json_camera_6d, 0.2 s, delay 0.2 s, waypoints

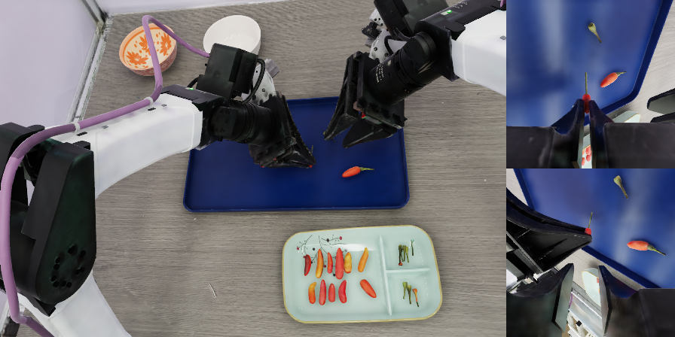R 130 -53 695, -47 31 83, 87 31 38, 27. L 84 -19 746, 71 10 70, 68 -38 -63, 6. Camera 704, -20 -45 -87
{"right": {"position": [0.130, -0.053, 0.695], "rotation": [0.143, -0.900, 0.413, 0.872, 0.312, 0.378], "gripper": 0.027}, "left": {"position": [0.084, -0.019, 0.746], "rotation": [-0.198, -0.921, 0.337, 0.676, -0.377, -0.633], "gripper": 0.006}}

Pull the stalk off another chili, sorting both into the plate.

{"right": {"position": [0.117, -0.057, 0.706], "rotation": [0.137, -0.908, 0.395, 0.874, 0.298, 0.383], "gripper": 0.028}, "left": {"position": [0.082, -0.033, 0.733], "rotation": [-0.176, -0.950, 0.259, 0.623, -0.311, -0.718], "gripper": 0.003}}
